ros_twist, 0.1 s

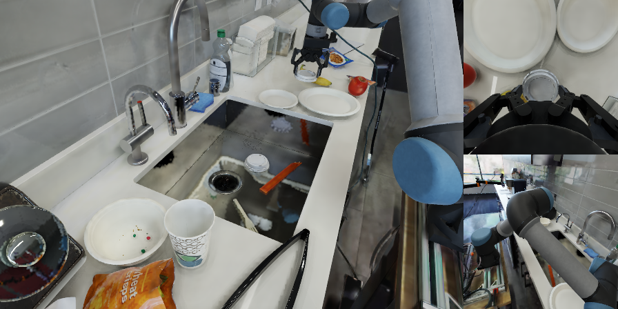R 520 -562 57, 0 1 -100, 94 34 1, 81. Camera 292 603 512, 33 -72 -61, -89 -46 5

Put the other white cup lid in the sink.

twist: {linear: {x: 0.018, y: 0.025, z: -0.001}, angular: {x: 0.00, y: 0.02, z: 0.07}}
gripper: {position: 0.077}
